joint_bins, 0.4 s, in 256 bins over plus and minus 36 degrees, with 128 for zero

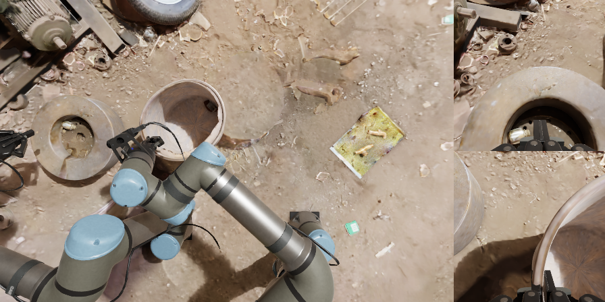R joints 137 -68 69 -113 -95 18, 427 312 332, 34 20 -92, 47 -88 -2, 7. L joints -20 -106 -77 -97 57 109, 457 738 307, 46 -36 -81, -59 -80 2, 0. Camera 451 17 1110, -8 4 -100, -1 -100 -4

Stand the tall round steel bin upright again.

130 130 125 131 125 130 0 128 128 128 128 128 128 0
